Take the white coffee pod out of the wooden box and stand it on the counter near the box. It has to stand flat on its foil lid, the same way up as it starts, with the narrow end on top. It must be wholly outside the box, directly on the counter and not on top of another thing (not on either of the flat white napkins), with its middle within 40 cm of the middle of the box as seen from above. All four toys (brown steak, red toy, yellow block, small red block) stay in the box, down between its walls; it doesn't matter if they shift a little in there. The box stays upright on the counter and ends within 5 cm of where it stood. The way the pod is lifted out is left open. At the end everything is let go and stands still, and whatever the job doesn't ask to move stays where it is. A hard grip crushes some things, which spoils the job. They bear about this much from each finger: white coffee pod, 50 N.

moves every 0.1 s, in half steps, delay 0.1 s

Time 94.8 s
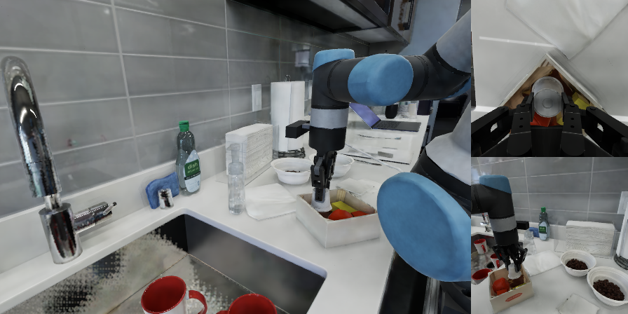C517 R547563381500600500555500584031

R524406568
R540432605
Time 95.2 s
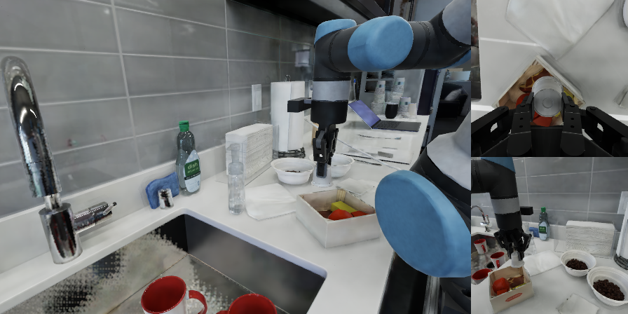C517 R549552387500600500555500584031

R555554649
R553588641
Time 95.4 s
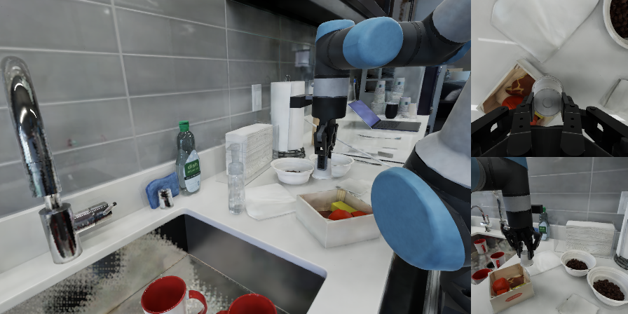C517 R553552396500600500555500584031

R541608609
R531620579
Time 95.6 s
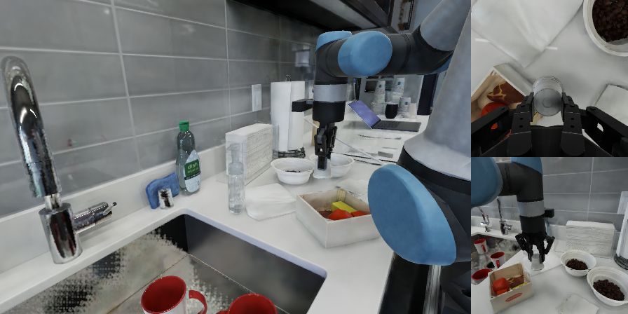C517 R556556404500600500555500584031

R519612549
R511600528
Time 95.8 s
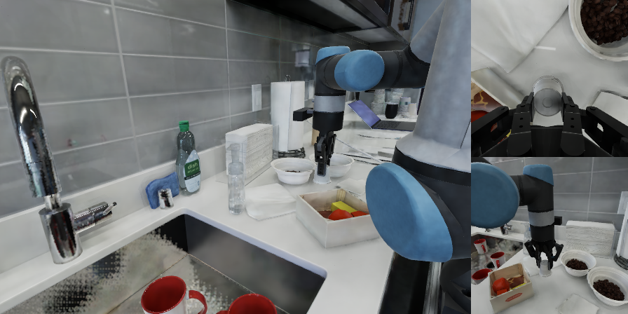C517 R558563410500600500555500584031

R505576513
R501556506
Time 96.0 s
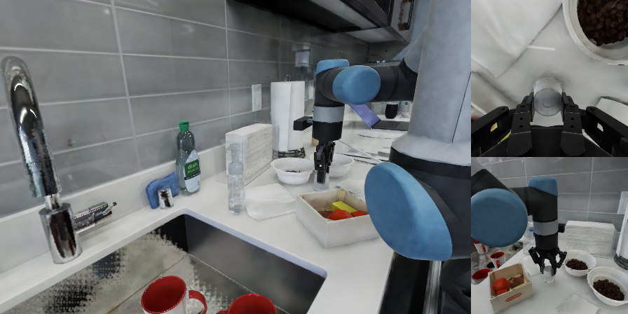C517 R559570412500600500555500584031

R500538502
R500524500
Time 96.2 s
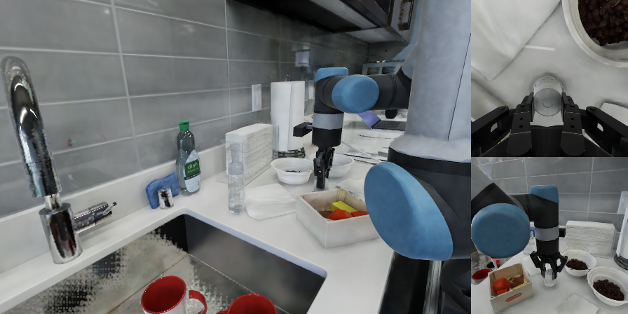C517 R559573412500600500555500584031

R500516500
R500508500
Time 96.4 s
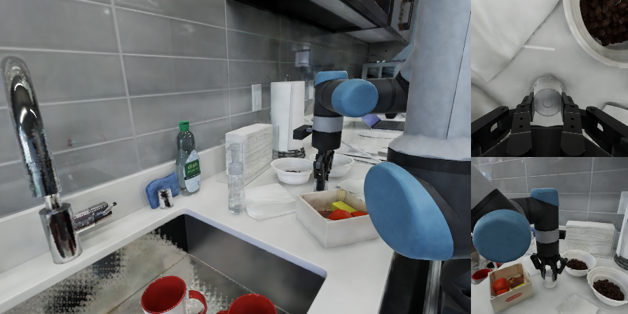C517 R559575412500600500555500584031

R500506500
hold
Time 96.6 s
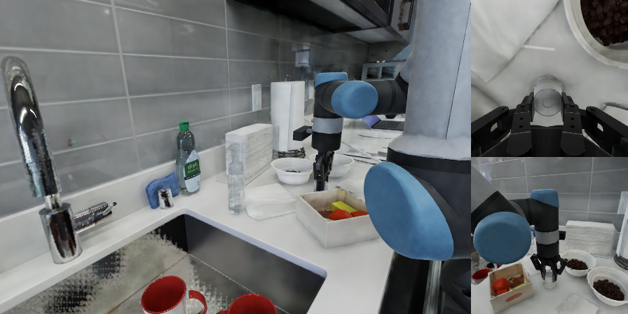C517 R559575412500600500555500584031

hold
hold
